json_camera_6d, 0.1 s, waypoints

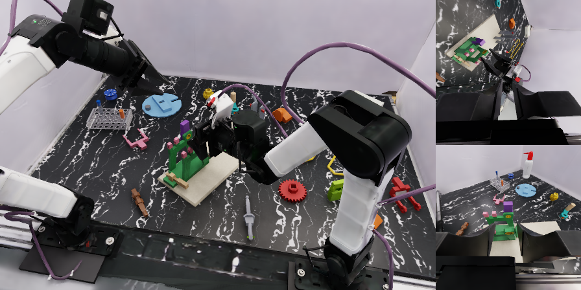R -50 -24 866, -72 -38 59, 69 -49 53, 53. L -129 -135 721, 60 10 80, 59 -72 -35, 24. Camera 716, 0 -72 -69
{"right": {"position": [-0.050, -0.024, 0.866], "rotation": [-0.087, -0.782, -0.617, 0.694, -0.492, 0.526], "gripper": 0.053}, "left": {"position": [-0.129, -0.135, 0.721], "rotation": [-0.541, -0.684, 0.489, 0.593, -0.723, -0.355], "gripper": 0.024}}

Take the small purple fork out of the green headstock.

{"right": {"position": [-0.059, -0.046, 0.849], "rotation": [0.012, -0.709, -0.705, 0.635, -0.539, 0.553], "gripper": 0.054}, "left": {"position": [-0.129, -0.135, 0.721], "rotation": [-0.536, -0.686, 0.492, 0.597, -0.720, -0.353], "gripper": 0.023}}
